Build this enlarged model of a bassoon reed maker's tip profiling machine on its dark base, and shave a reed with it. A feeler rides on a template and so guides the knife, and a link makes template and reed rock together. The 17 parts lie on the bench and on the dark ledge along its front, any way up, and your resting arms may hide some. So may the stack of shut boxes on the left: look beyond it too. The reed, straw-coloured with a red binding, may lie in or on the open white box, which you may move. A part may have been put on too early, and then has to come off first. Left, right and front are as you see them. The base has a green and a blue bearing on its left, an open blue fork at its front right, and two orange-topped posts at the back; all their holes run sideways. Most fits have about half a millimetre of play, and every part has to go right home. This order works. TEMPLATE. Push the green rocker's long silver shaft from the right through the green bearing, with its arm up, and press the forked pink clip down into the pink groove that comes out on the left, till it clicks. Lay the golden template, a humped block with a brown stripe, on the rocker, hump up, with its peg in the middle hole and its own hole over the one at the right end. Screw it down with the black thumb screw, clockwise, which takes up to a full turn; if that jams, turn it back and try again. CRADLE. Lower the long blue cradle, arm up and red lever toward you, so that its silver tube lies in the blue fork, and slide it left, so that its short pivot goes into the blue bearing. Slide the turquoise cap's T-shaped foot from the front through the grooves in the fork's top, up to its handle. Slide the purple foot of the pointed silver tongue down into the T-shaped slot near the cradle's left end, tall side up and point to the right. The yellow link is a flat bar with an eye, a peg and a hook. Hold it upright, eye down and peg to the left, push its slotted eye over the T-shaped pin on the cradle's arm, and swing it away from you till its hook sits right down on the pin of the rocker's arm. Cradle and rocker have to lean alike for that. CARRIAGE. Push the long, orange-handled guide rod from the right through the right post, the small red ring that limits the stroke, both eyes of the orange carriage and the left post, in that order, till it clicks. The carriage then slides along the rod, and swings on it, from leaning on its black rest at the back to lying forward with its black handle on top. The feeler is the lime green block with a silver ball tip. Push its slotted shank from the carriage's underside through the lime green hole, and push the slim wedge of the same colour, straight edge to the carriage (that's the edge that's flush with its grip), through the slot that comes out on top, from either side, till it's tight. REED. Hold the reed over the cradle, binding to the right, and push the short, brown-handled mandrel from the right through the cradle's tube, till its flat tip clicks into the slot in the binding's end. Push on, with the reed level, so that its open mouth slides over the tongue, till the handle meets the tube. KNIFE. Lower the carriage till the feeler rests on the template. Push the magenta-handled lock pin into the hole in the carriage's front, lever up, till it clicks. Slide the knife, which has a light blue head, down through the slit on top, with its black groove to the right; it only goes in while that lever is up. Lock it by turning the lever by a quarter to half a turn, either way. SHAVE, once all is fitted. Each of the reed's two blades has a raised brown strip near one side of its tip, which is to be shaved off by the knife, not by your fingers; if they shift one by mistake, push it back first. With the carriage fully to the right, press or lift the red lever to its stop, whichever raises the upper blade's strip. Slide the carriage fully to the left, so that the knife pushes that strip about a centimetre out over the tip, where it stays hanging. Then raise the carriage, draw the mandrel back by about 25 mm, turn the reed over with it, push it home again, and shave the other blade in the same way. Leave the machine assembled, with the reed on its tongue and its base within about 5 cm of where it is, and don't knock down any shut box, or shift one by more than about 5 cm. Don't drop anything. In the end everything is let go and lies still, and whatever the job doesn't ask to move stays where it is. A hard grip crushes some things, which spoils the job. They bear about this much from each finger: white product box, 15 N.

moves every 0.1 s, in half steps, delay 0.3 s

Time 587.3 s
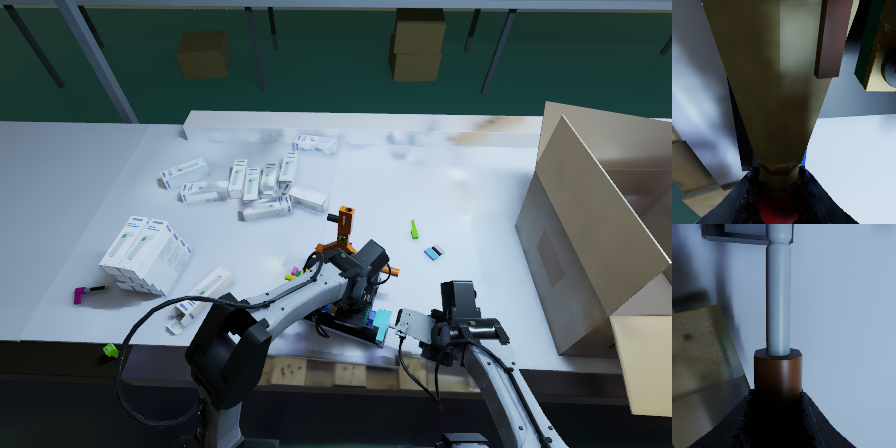C551 R550698324488593533532472591020 L513698337520598504534489593020

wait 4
R494500500 L496498504
R490500502 L496498506
R488500505 L498498506
R488500507
R486500509500500502490
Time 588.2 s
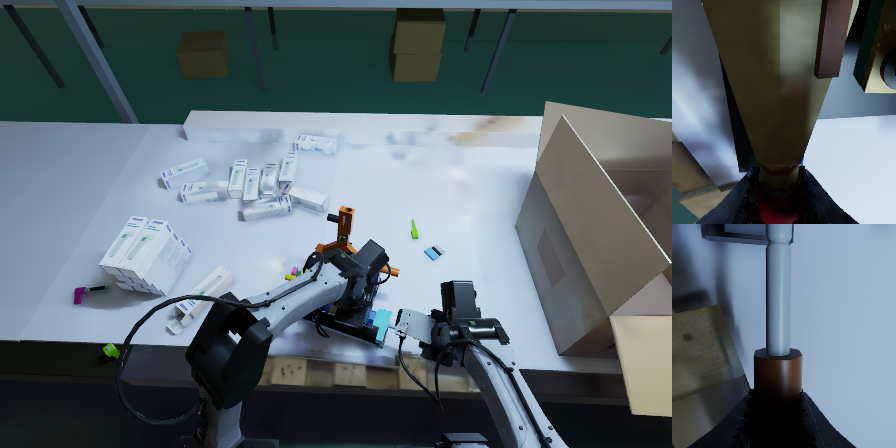C551 R550698324488593533532472590020 L513698337521598504533489594020

R484498509
R484498509
R483498511 L502498502
R485496511 L502496502
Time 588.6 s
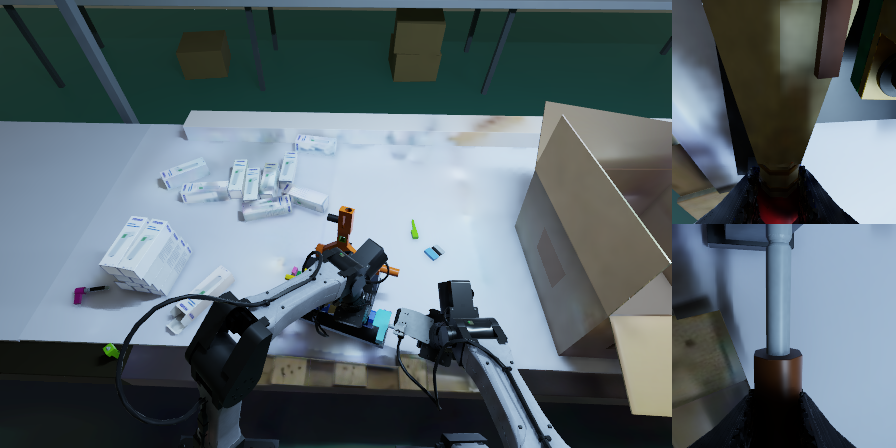C551 R549698324487593533533472590020 L512698337521598504533489594020

R487496511 L502496502
R487496511
R487496511
R487494511
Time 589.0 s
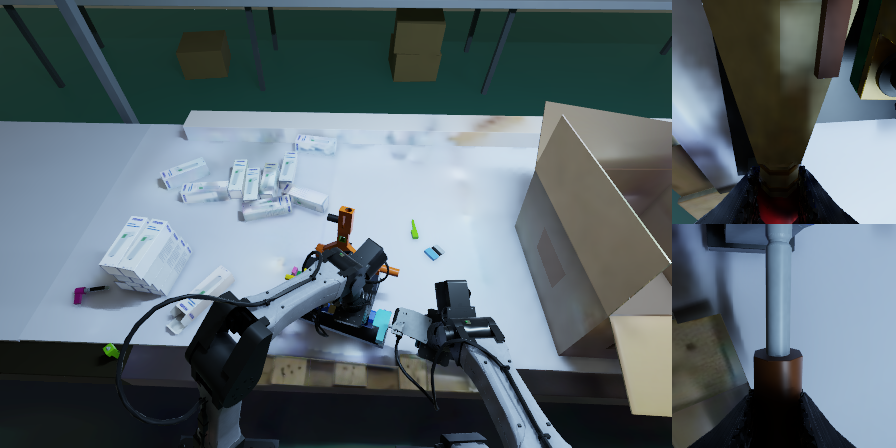C551 R548698324488594533533472590020 L512698337521598504534489594020

R487494511
R487494511
R488494509502496504490
R490494506502496504490
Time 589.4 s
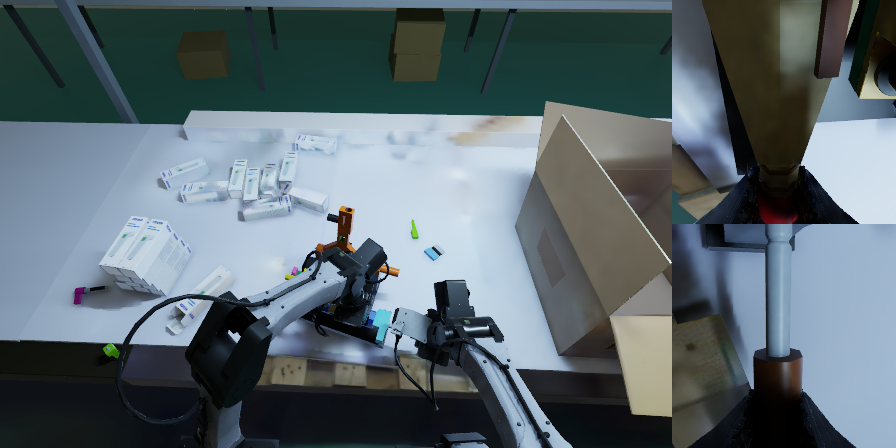C551 R548698325489594533534473590020 L512698338521598504534489593020

R490494506
R492494506
R492494506
R492494504
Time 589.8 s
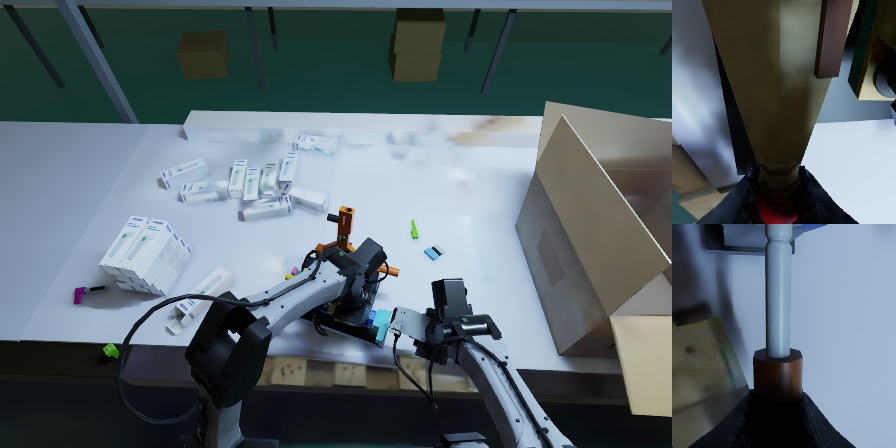C551 R548699325489594532533473590020 L512698338521598504533489594020

R492494504
R494494504
R494494504
R494494504
R494494504
R494494504
R494494504
R494494504
R494494504
R492494504 L504500498500498498490
R488494507 L506500498
R486494507 L506500498
R484494509 L506500498
R482494509 L508500498
R480496509 L510500498
R480496509 L510500498
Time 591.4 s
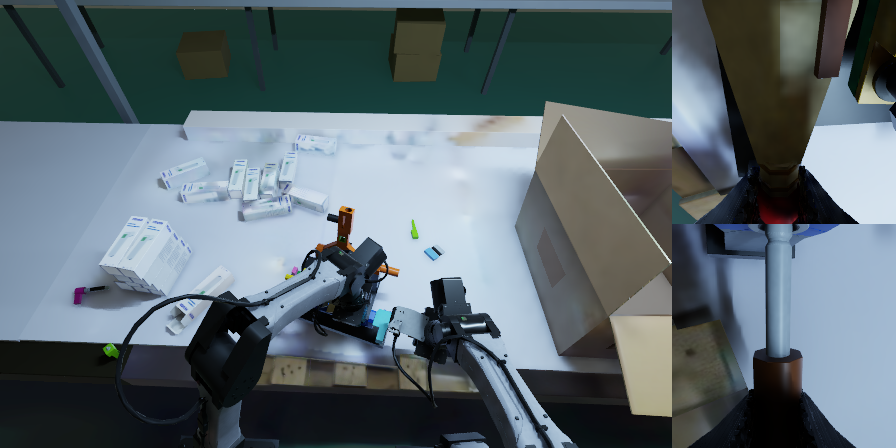C551 R547698325489594532532473591020 L511698338520598504533489594020

R478496509 L512500497500500494490
R480496507502502506490 L514500495500500492490
R482498507502502506490 L516500495500502492490
R482498507502500506490 L516500495500502492490
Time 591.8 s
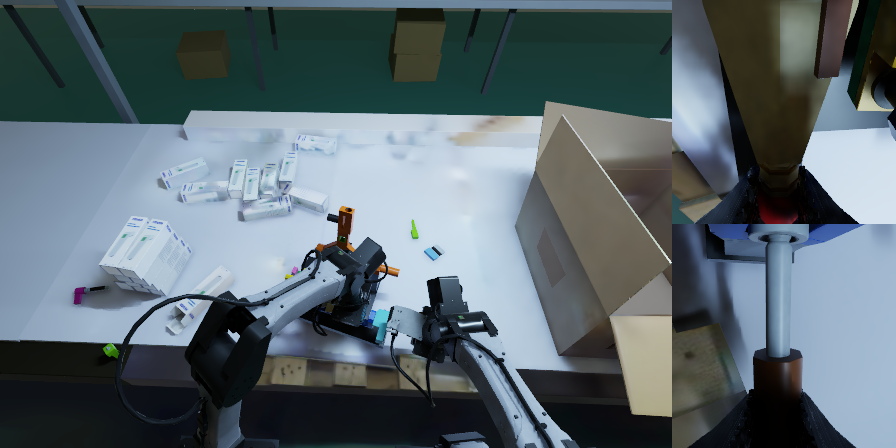C551 R546698326490594532531473591020 L510698338518598505533489594020

R482498507504500506490 L518498495500502492490
R484498507504500506490 L518498495500502492490
R484498507504500506490 L518498495500502492490
R484498507502500506490 L518500495500502492490
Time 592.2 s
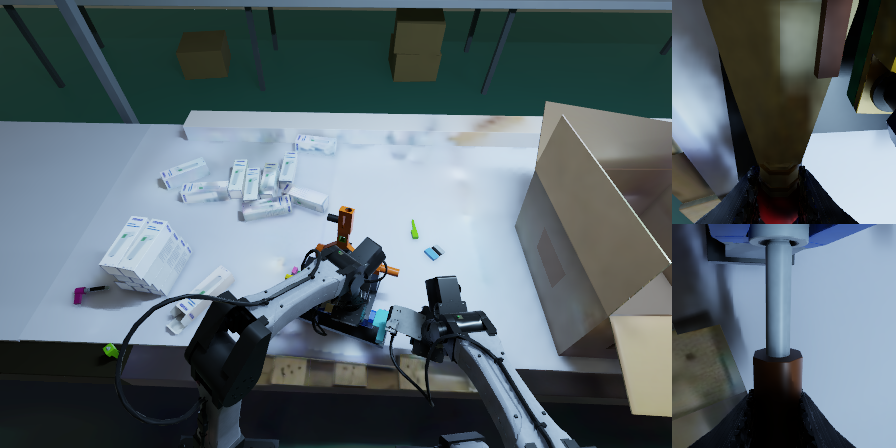C551 R546698326490594532532473591020 L510698338518598505533490594020

R484498507504500506490 L518498495500502492490
R484498507504500506490 L518498495500502492490
R484498507504500506490 L518500495500502492490
R484498507502500506490 L518500495500502492490
R484498507502500506490 L518498495500502492490
R484498507504500506490 L518498495500502492490
R484498507500500506490 L518500493500502492490
R486498505494500508490 L520500493498502492490
R488500505490500508490 L520500493498502492490
R490500502488500509490 L522500493498502492490
R494502500489500511490 L522500493498502490490
R496502500488500509490 L522500493498502490490
R498502498496500506490 L522500493498502490490
R504500496500502500490 L518502495500502492490
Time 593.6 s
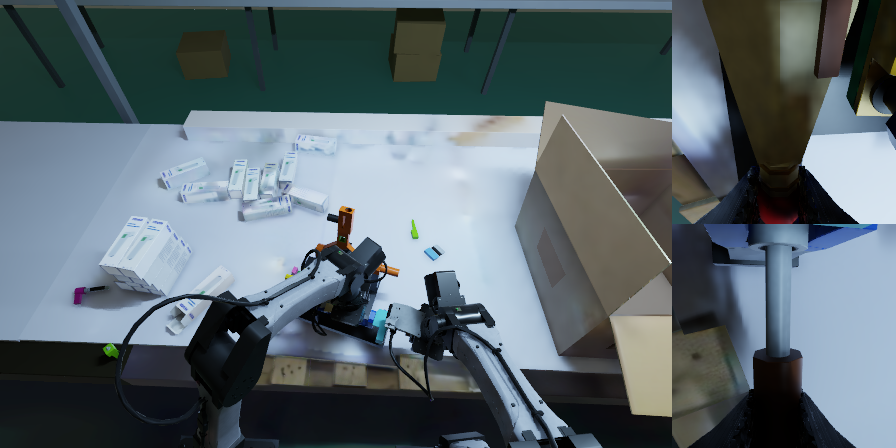C551 R546698326489596527532478592020 L510698338518598505533490594020

R510500494506504496490 L512502497
R512502493510504494490 L504502500
R512502493510504494490
R512504493508504492490
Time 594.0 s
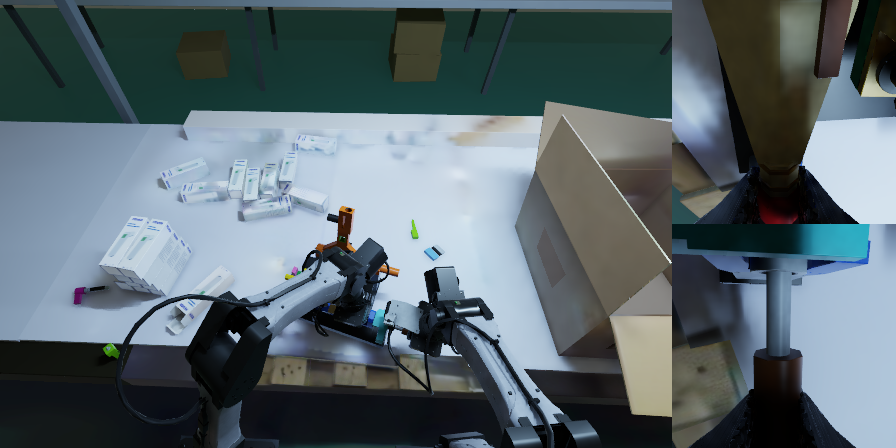C551 R543698327484596524531482593019 L512698337521598504534489594020

R510504494502504494490
R510504496498504494490
R510504496498504494490
R510504496498502494490
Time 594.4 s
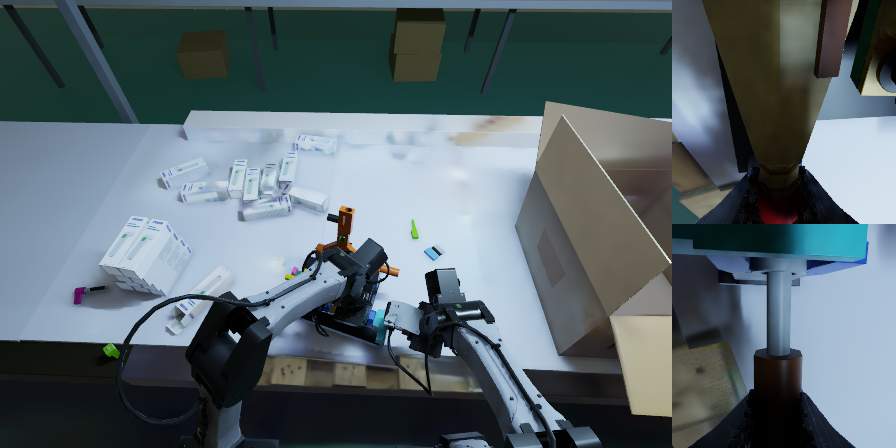C551 R543698327483595526532480593019 L512698337521598504534489594020

R510504496498502494490
R510504496498502494490
R510504496498502494490
R510504496498502494490
R510502496498502494490
R510504496
R510502496
R510502496
R510502496
R508502496
R508502496
R502502498 L504500500
R496500500498502498490 L506500498
R490500502500500500490 L508498498500500498490
R486498505 L510498498
R480498507500498504490 L510498498
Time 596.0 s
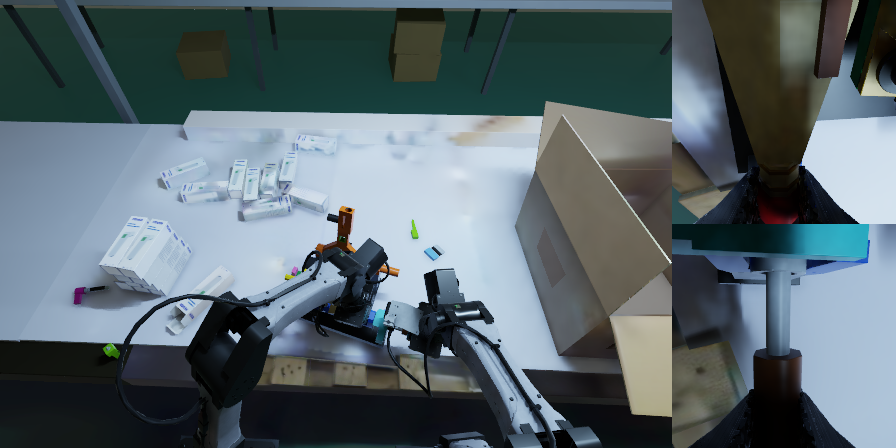C551 R543698327485595526532480592019 L512698337521598504534489594020

R474496509500498506490 L508498498
R474496509500496508490 L508498498
R471494511500496510490 L508498498
R465494514503496512490 L508498498
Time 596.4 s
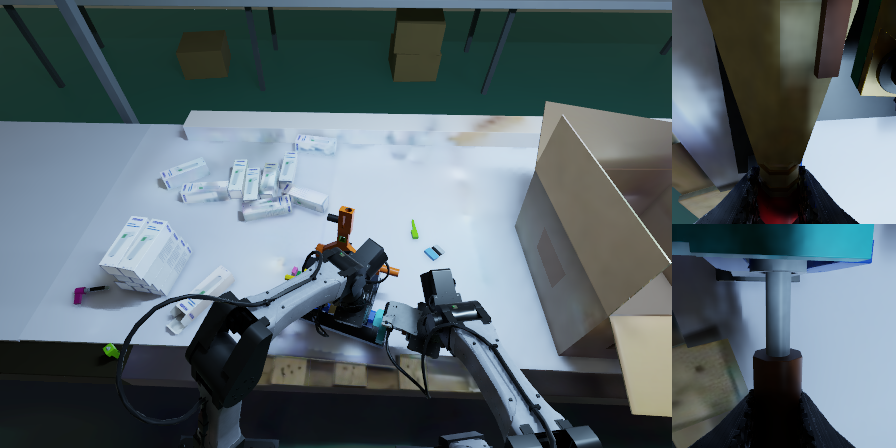C551 R543698327487596527533479592019 L512698337521598504534489594020

R465494514503496514490 L508498498
R465494514503494514490 L508498498
R465494516503494516490 L508498498
R465494516503494516490 L508498498
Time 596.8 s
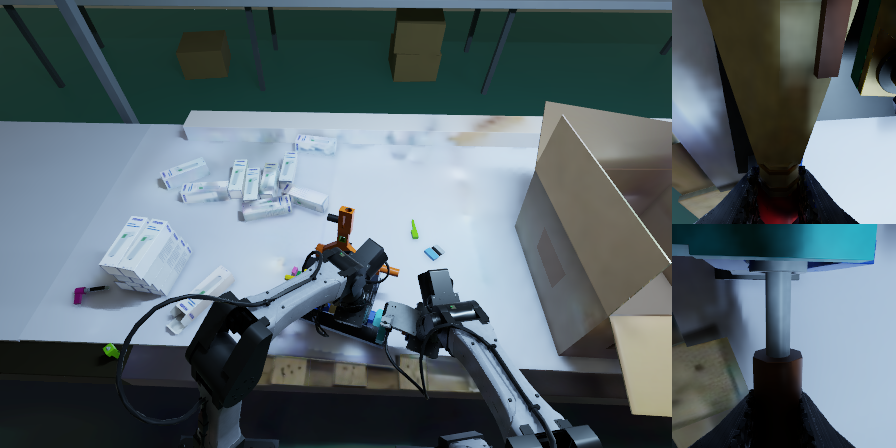C551 R543698326489596527533478592019 L512698337521598504534489593020

R465494514503494516490 L508498498
R465494514501494516490 L510498498
R465494514503494516490 L510498498
R465494516503494516490 L508498498
R465494516503494516490 L508498498
R465494516503494516490 L510498498
R465494514503494516490 L508498498
R465494514503494516490 L508498498
R465494514503494516490 L510498498
R465494516503494516490 L508498498
R475496511503494512507 L508498498498500498507
R480496509502496510500 L506498498
R486498507502496508500 L506500498
R490500504500498506500 L504500500
